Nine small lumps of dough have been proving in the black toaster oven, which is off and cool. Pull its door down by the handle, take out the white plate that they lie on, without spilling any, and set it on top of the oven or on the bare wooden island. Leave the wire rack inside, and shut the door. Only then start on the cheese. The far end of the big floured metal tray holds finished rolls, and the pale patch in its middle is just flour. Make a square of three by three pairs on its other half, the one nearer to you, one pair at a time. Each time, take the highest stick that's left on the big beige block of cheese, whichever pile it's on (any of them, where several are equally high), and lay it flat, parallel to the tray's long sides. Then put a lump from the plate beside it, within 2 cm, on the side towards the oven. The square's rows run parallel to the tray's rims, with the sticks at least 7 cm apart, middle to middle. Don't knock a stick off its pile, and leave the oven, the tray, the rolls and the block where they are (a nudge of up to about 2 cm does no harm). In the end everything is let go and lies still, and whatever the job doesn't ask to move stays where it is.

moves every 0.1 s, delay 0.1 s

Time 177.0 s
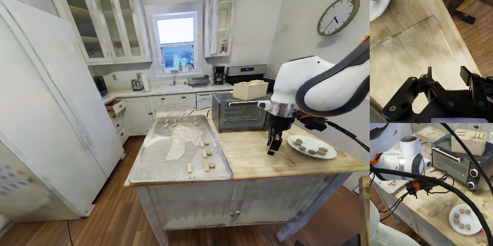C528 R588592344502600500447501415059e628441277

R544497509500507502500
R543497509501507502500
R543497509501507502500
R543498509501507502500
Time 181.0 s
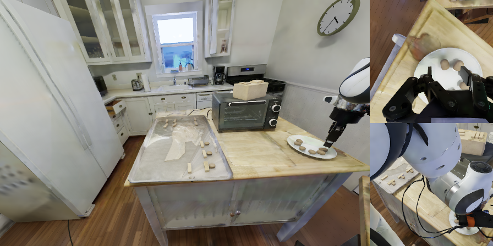C528 R656595352500600499420500439059e642441279

R499497499
R499497499
R499497499
R499498499
hold
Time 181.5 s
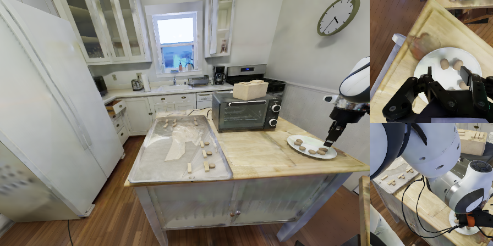C528 R656594352500600499420500439059e642441278

hold
R499501498
R499501498
hold
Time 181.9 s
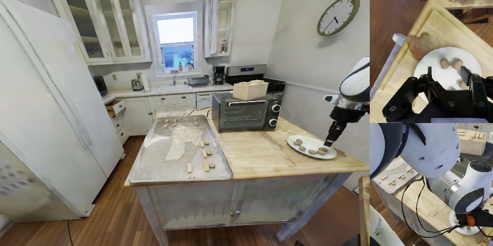C528 R656594352500600499420500439059e642441278

hold
hold
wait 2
R500507501501501500471
R500514502501502500471
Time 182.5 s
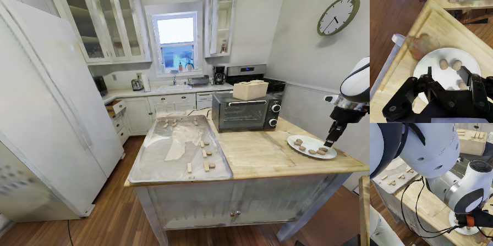C528 R656594352500600499420500440056e642441278

R500519502501502500473
R500522503500503500483
R500522504500503500492
R500518505
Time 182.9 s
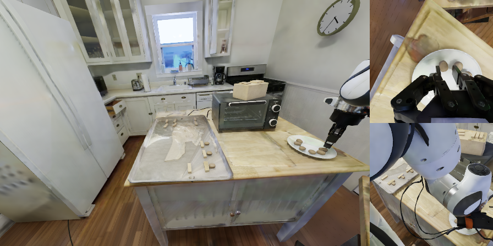C528 R656597351500600500419500441029e642442281

R500516506
R500515506
R500515507
R500516507500502500500
